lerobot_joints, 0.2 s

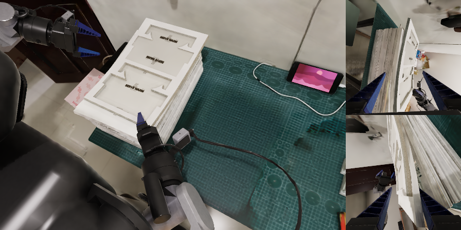R joints 15 -59 35 -146 -4 14 25, 256 -37 194, 65 69 -30, -23 -20 -95, 64. L joints -19 68 -7 -80 129 65 80, 440 269 221, 43 -78 -45, 20 -40 89, 99. Camera 105 -329 798, 31 33 -89, 47 -87 -16
{"right_j1.pos": 14.9, "right_j2.pos": -59.2, "right_j3.pos": 35.1, "right_j4.pos": -146.1, "right_j5.pos": -3.5, "right_j6.pos": 13.9, "right_j7.pos": 24.6, "right_grip.pos": 62, "left_j1.pos": -19.0, "left_j2.pos": 67.7, "left_j3.pos": -7.4, "left_j4.pos": -79.6, "left_j5.pos": 129.3, "left_j6.pos": 65.4, "left_j7.pos": 79.6, "left_grip.pos": 96}

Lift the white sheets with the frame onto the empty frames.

{"right_j1.pos": 15.7, "right_j2.pos": -63.6, "right_j3.pos": 32.5, "right_j4.pos": -148.6, "right_j5.pos": -5.0, "right_j6.pos": 16.6, "right_j7.pos": 26.0, "right_grip.pos": 69, "left_j1.pos": -16.9, "left_j2.pos": 69.9, "left_j3.pos": -5.9, "left_j4.pos": -79.2, "left_j5.pos": 130.6, "left_j6.pos": 67.4, "left_j7.pos": 79.8, "left_grip.pos": 100}
